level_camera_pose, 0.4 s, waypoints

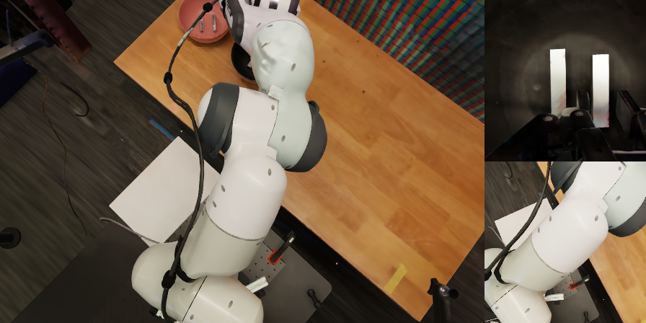R 41 979 545, -15 96 -23, -85 0 53, 24. Camera 1006, 0 98 20, 100 0 0
R510745386485596477415500553024

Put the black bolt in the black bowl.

R511734384485596476415500553023
